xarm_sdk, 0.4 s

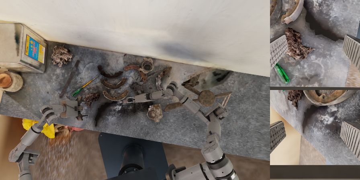R 387 -90 158, 6 71 -70, -12 -69 -71, 78. L 415 189 180, -9 -41 -91, -98 22 0, 78. Camera 318 -123 1488, 10 -2 -99, -26 -97 -1
right.set_servo_cartesian([387.3, -90.2, 158.2, -134.3, 2.4, -7.5])
right.set_gripper_position(824)
left.set_servo_cartesian([415.3, 189.0, 179.6, -179.8, -24.9, -102.6])
left.set_gripper_position(827)

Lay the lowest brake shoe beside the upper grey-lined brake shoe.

right.set_servo_cartesian([429.3, -235.9, 82.0, -165.5, -4.8, -12.1])
right.set_gripper_position(850)
left.set_gripper_position(850)
